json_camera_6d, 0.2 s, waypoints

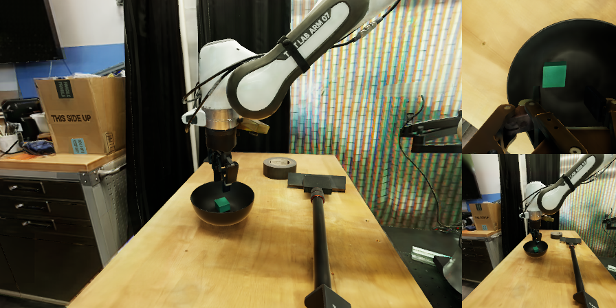R -25 79 634, -1 88 47, 44 42 -79, 48. Camera 360, -4 -95 -30
{"arm": {"position": [-0.025, 0.079, 0.634], "rotation": [0.896, -0.201, 0.397, 0.445, 0.422, -0.790], "gripper": 0.048}}

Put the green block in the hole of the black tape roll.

{"arm": {"position": [-0.023, 0.132, 0.662], "rotation": [0.888, -0.190, 0.420, 0.460, 0.396, -0.795], "gripper": 0.048}}
